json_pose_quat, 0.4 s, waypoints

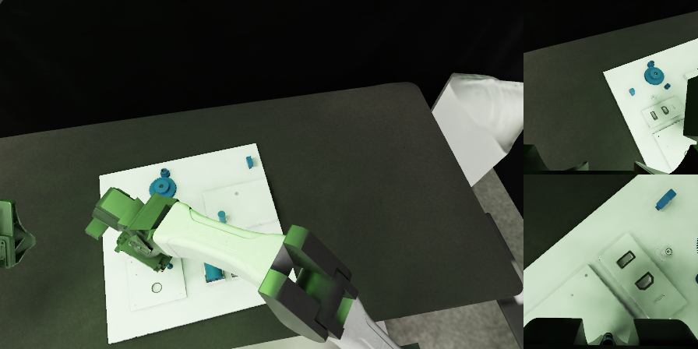R 307 139 43, 22 28 -93, 79 -61 0, 9. L 327 350 208, 64 -25 -72, -34 -94 2, 51. Camera 14 -4 827, 50 -9 -86, -19 -98 0
{"right": {"position": [0.307, 0.139, 0.043], "rotation": [0.079, -0.884, -0.432, -0.163], "gripper": 0.009}, "left": {"position": [0.327, 0.350, 0.208], "rotation": [0.076, 0.914, -0.158, 0.366], "gripper": 0.051}}

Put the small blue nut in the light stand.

{"right": {"position": [0.306, 0.138, 0.039], "rotation": [0.079, -0.884, -0.431, -0.166], "gripper": 0.000}}
